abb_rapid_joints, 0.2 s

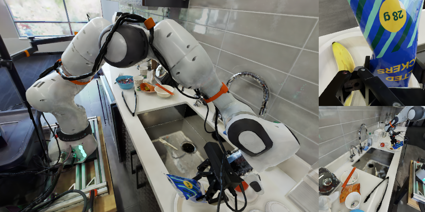R joints -30 44 -15 -85 -2 95 -28, 379 -405 256, -56 21 -80, 28 96 5, 64. Camera 120 -614 810, 34 75 -56, 92 -38 5
MoveAbsJ [-29.9,44.4,-14.5,-85.5,-2.4,95.3,-28.1], vmax, fine, tool0;
g_MoveTo 64.1;

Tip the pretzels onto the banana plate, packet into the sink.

MoveAbsJ [-28.9,49.3,-15.6,-78.4,-4.5,89.0,-25.8], vmax, fine, tool0;
g_MoveTo 63.6;
